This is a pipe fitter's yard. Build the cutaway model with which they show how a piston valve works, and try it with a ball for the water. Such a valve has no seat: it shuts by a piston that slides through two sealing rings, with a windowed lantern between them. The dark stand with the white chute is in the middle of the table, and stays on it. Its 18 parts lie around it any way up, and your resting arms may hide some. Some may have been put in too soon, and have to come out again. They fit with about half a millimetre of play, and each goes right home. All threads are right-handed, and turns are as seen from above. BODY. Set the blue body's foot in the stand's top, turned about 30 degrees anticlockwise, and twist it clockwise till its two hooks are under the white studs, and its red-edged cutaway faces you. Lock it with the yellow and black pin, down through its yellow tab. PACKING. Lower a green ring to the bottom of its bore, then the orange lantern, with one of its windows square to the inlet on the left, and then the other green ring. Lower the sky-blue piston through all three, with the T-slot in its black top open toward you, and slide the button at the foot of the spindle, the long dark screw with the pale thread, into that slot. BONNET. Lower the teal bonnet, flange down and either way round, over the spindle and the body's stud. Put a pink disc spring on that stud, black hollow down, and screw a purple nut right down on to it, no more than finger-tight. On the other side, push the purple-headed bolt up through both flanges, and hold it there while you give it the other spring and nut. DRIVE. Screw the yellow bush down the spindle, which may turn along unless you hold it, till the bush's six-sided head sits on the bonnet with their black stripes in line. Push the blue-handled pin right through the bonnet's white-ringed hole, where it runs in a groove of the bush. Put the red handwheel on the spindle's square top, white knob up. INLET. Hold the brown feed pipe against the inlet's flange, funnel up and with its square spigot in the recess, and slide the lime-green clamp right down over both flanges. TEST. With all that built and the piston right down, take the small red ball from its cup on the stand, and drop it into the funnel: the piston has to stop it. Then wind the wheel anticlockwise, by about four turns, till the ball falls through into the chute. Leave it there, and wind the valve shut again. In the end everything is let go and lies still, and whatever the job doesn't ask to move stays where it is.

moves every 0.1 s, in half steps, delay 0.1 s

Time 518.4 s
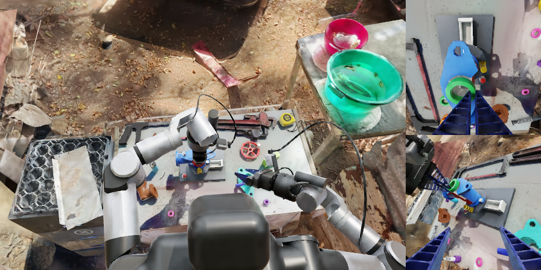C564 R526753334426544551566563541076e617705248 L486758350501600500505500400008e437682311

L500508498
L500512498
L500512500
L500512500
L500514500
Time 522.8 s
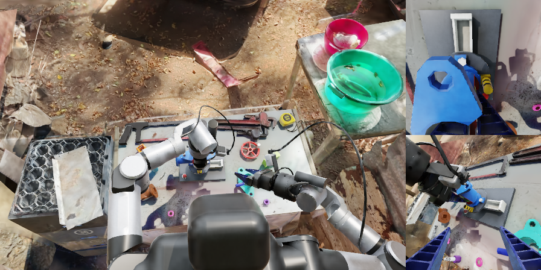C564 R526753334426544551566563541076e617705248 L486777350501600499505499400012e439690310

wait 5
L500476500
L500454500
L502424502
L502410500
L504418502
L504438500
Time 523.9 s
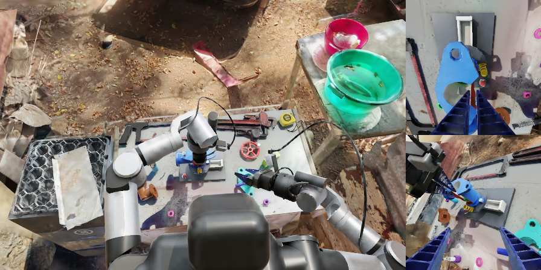C564 R526753334426544551566563541076e617705248 L486759350501600499505499400012e437684311

L500468498
L500488500
hold
hold
hold
L480492504502496498540
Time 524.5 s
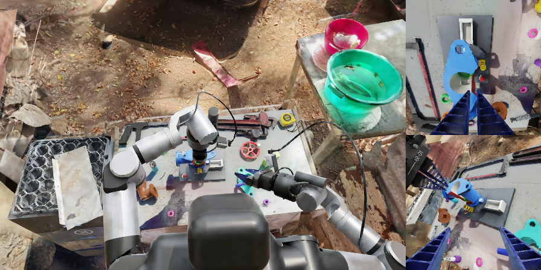C564 R526753334426544551566563541076e617705248 L486755350501600500505499400012e435680311

L459484510504492498540
L442480515506488497536
L438478515506488497517
L438480515506488497506
L440486515506488497500
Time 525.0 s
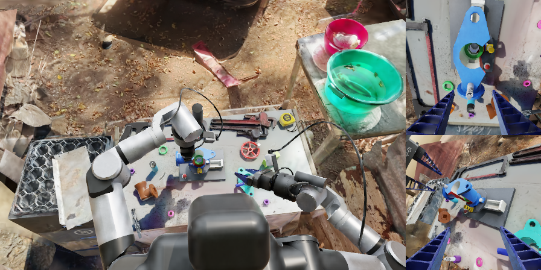C564 R526753334426544551566563541076e617705248 L472750353503600505515504401060e424677308

L436490516506486497500
L432492516506486497500
L432496516508488497500
L432500518508488497500
L434500516506488497500
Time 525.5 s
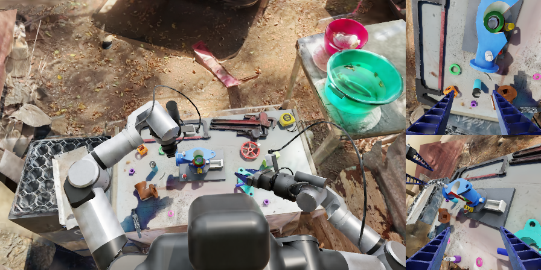C564 R526753334426544551566563541076e617705248 L454748358505599512527510404060e410676303

L432502516506486497500
L432504518506486497500
L432504516506486499500
L432516518508486497500e464518475
L434528518508484497500e464526475
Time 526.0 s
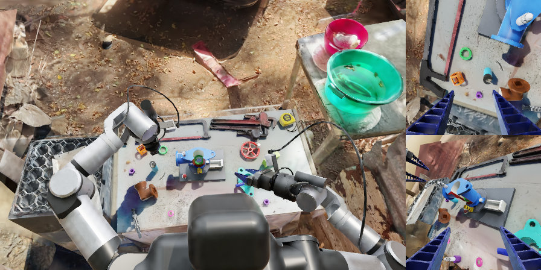C564 R526753334426544551566563541076e617705248 L437748363506598519539515409060e400677297

L439534513506484497500
L449542512506486497500
L453554512506486497500
L457562508506486497500
L457564506506484497500
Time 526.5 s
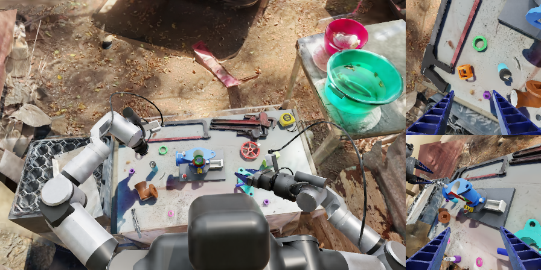C564 R526753334426544551566563541076e617705248 L424760366506596526551520416060e394682291

L459566506506486499500
L461566507506486499500
L465564505504486498500
L470558503504490498500
L476548504504492498500e497532492
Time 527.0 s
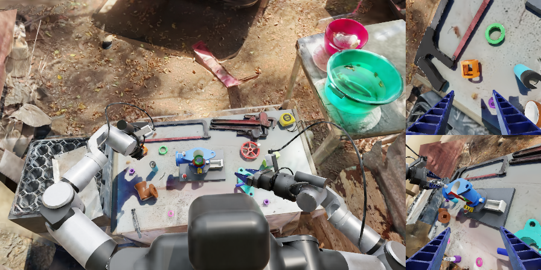C564 R526753334426544551566563541076e617705248 L416775368505595532560523424060e392689288

L478538502502492498500e499530492
L488528503502494498500
L492522505
L497522506
L497520506500498500500
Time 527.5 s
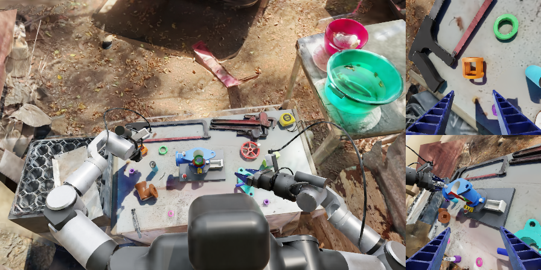C564 R526753334426544551566563541076e617705248 L413781369504594534563524426060e392694288

L498518504
L498516504
L496516502
L496514502
L498514502
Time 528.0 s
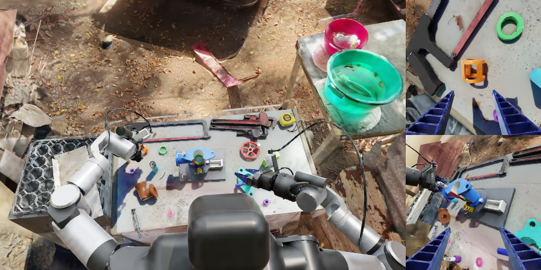C564 R526753334426544551566563541076e617705248 L412785370504594534564524427060e393696289

L498510502
L498506500
L498504500
hold
hold
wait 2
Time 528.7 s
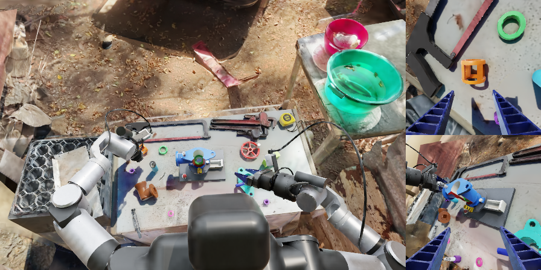C564 R526753334426544551566563541076e617705248 L412786370504594534564524427060e394697289

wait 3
L501516506502500500500
L501528510504498502500
L501532506504498502500
L502516504
L500514504
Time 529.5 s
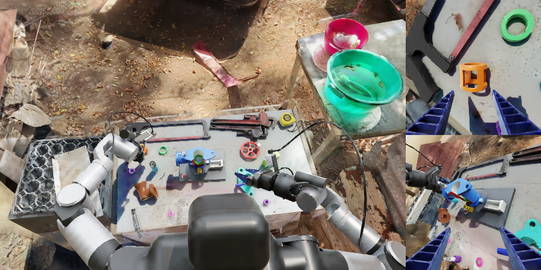C564 R526753334426544551566563541076e617705248 L412791372503593536564526428060e396700290

L499514508
L499514506
L500512504
L500512502
L502512502
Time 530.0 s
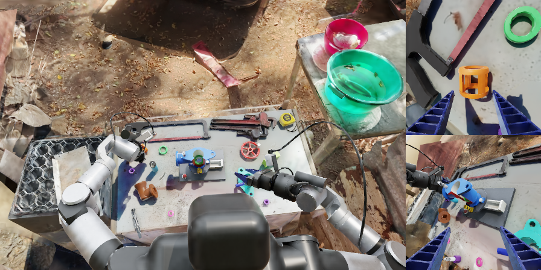C564 R526753334426544551566563541076e617705248 L412794373503593537564527428060e398702291

L502512504
L502508504
hold
hold
hold
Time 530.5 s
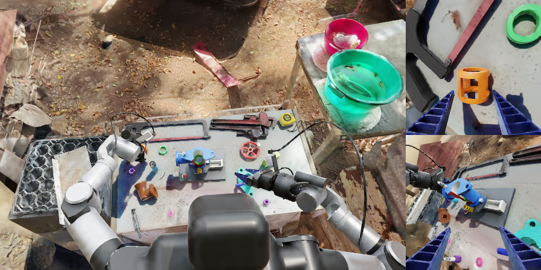C564 R526753334426544551566563541076e617705248 L412796374502593536564526428060e399703291

hold
L500500500500500500471
L500500500500500500471
L500500500500500500482
L500500500500500500487
L500500500500500500487
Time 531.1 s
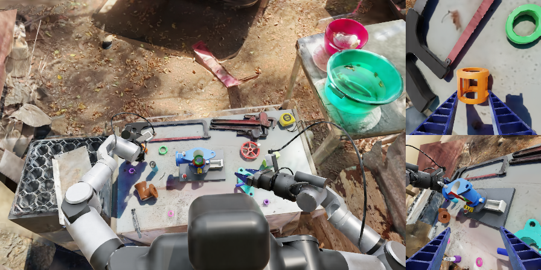C564 R526753334426544551566563541076e617705249 L412796374502593536564526428045e398702291

L500500500500500500487
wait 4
R490494501502492498460 L500476500
R478486502507482495460 L500450500
R472480504509478493460 L514432501502504496490
R470478503509478491476 L528430500503508490490
R470480503509478491489 L530434499503510488490
